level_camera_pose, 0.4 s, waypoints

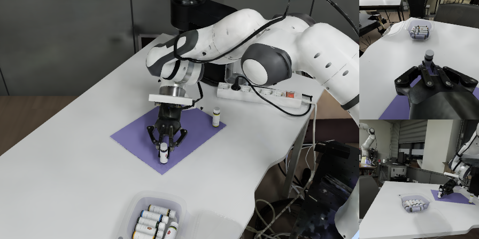R -50 920 894, -12 58 -81, -99 0 15, 23. Camera 962, 0 65 76, 100 0 0
R488730473488558419401500515023

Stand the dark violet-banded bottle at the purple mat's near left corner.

R486731473486557419401500517000
